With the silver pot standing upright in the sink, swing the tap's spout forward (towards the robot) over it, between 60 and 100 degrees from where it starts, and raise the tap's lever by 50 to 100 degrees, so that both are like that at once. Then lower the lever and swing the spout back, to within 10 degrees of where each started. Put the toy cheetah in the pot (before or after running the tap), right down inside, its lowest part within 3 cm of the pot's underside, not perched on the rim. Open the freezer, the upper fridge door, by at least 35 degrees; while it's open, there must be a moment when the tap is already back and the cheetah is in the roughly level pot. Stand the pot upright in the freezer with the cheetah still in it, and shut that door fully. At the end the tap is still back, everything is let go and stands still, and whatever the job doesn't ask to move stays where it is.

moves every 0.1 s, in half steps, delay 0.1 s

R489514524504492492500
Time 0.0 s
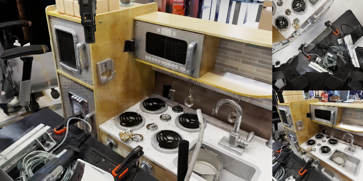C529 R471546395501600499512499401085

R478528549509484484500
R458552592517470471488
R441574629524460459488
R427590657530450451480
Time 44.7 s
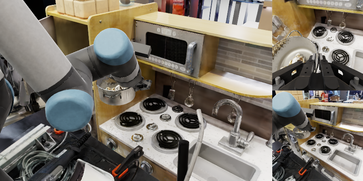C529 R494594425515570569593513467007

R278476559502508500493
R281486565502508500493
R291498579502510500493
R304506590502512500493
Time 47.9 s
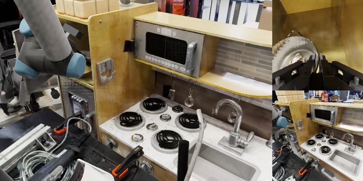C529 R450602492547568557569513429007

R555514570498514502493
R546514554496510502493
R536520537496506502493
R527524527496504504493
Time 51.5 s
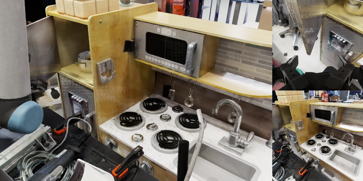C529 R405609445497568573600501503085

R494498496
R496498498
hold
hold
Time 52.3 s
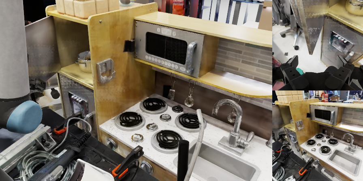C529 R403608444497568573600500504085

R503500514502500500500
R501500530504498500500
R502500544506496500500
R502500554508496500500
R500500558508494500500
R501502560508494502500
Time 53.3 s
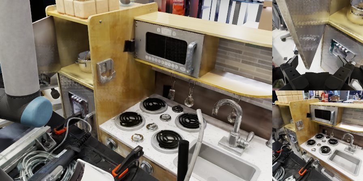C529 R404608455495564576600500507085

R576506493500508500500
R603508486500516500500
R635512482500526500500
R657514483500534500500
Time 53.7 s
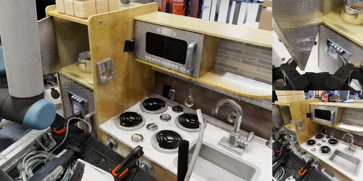C529 R412608455497564577600500504085

R674514495500540502500
R682516504500544502500
R673514519500544502500
R661514529500542500500
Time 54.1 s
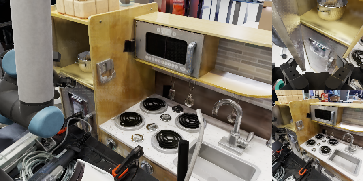C529 R431609454509564576599500489085

R638514536500536500500
R618514539500532500500
R594512538500526500500
R578510537500522502500
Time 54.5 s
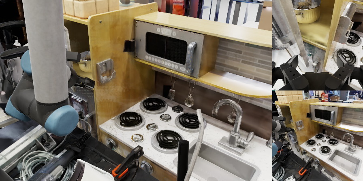C529 R448611458521564574596500474085

R563510533498520502500
R553508532498518502500
R543508530498514500500
R535508527500512500500
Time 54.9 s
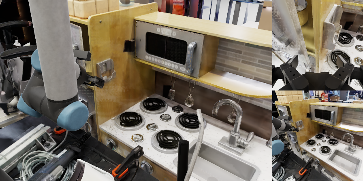C529 R457611462527564572594500465085

R531508525500510500500
R527508525500508500500
R519506517500506502500
R513506513
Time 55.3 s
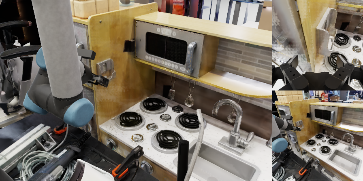C529 R460611465530564571592500462085

R506506508
R502506504
R502504502
R502504502
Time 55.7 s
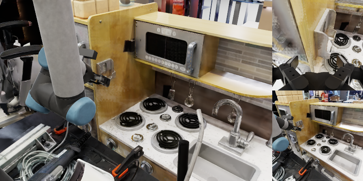C529 R462612466530564570592500460085

R502504502
R502504502
R502504502
R502504500
R502502500
R502502500
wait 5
R489494480
R474486463
R460470446500502500500
R451454434498504500500
R443426426498510500500
R437402425496516500500
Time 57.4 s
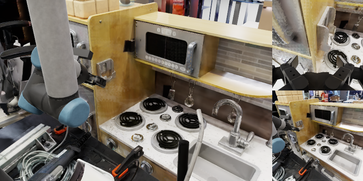C529 R458610461531565570591501459085

R437398429494518502500
R441402436494518502500
R456428452496514502500
R469452467498508502500
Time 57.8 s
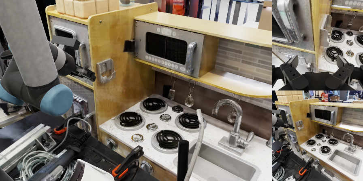C529 R451598453535566566588500453085

R481474481
R488486491
R492494494
R494496496
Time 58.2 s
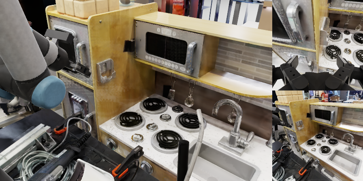C529 R449594450537567565587500450085

R496498498
hold
hold
hold
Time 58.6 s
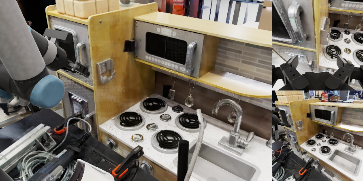C529 R448593449537567565587500450085

hold
hold
hold
hold
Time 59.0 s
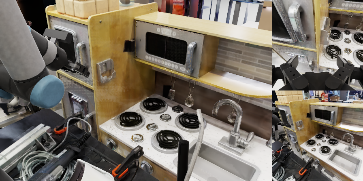C529 R448593449536567565587501451085

hold
hold
hold
hold
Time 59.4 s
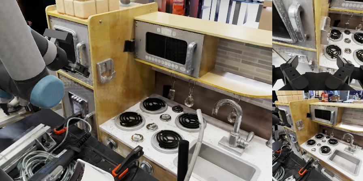C529 R448593449536567565587501451085

hold
hold
hold
hold
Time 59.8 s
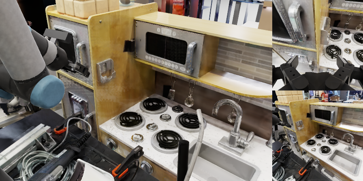C529 R448593450536567565587501451085

done
